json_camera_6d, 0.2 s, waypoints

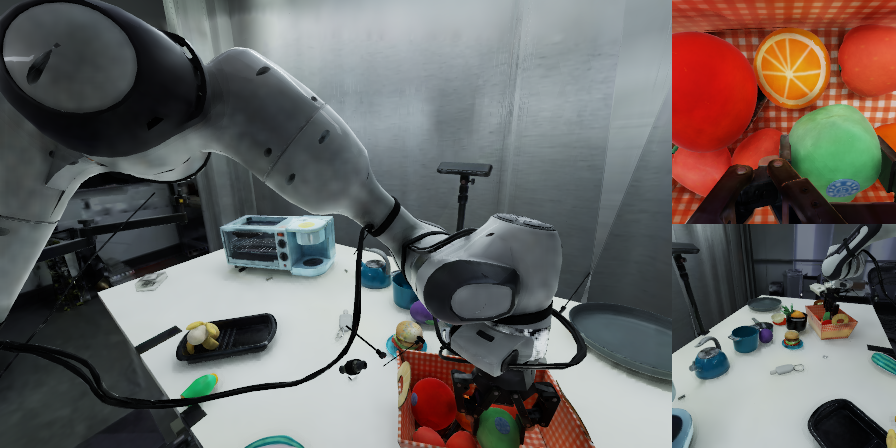R 253 327 433, 5 96 26, 97 2 -25, 59. Camera 515, -7 -96 -29
{"arm": {"position": [0.253, 0.327, 0.433], "rotation": [0.246, -0.268, 0.932, 0.968, 0.016, -0.251], "gripper": 0.059}}

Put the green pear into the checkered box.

{"arm": {"position": [0.259, 0.326, 0.438], "rotation": [0.236, -0.293, 0.927, 0.970, 0.007, -0.244], "gripper": 0.070}}
